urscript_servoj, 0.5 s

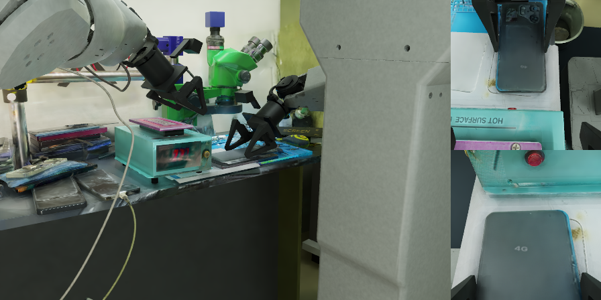R joints -5 -31 36 94 2 -12 58, 416 -10 29, -2 81 -59, 100 0 -4, 75. L joints 2 47 -26 -114 0 27 63, 411 123 141, 2 -67 -74, -100 -3 0, 89. Camera -350 567 273, 79 -56 -25, -58 -82 0
servoj([-0.0826, -0.5355, 0.6258, 1.6491, 0.0276, -0.2123, 1.0166]) # right
rq_move(43) # right
servoj([0.0302, 0.8288, -0.4541, -1.9850, 0.0076, 0.4669, 1.1027]) # left
rq_move(2) # left

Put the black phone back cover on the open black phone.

servoj([-0.0779, -0.5358, 0.6246, 1.6516, 0.0283, -0.2147, 1.0087]) # right
rq_move(0) # right
servoj([0.0544, 0.8058, -0.4929, -1.9782, -0.0244, 0.4872, 1.1002]) # left
rq_move(56) # left
